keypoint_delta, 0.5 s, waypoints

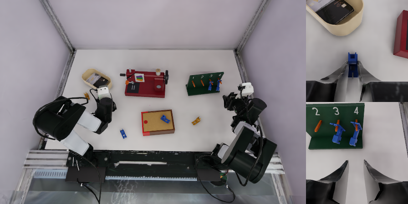R 378 759 444, -11 25 96, 99 0 12, 24. L -262 840 473, -17 37 91, 98 -2 19, 14. Camera 874, -1 88 48, 100 1 0

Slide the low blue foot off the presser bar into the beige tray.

R500500500504500501495500500 L499502505487505496514504502
